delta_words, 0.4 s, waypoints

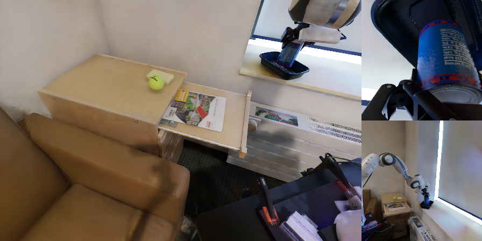R 527 335 825, 7 89 45, -99 0 16, 75. Camera 451, 4 71 70, 100 -5 0

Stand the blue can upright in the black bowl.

R right 1 down 23 away 8 tipaway 1 close 40
